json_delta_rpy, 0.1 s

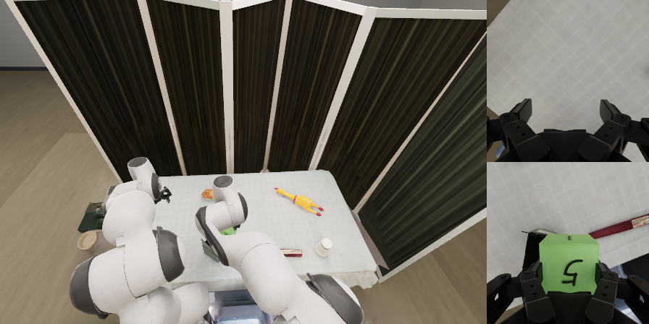R 352 90 247, 0 -3 -100, -33 -94 3, 58. L 436 438 241, 0 0 -100, 77 -64 0, 85. Camera -107 33 1150, 70 0 -72, 2 -100 3

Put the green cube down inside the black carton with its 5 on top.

{"right": {"position": {"x": -3.0, "y": 6.9, "z": 0.2}, "rotation": {"roll": 0.1, "pitch": 0.0, "yaw": -2.0}, "grip": 0.21}, "left": {"grip": 0.99}}
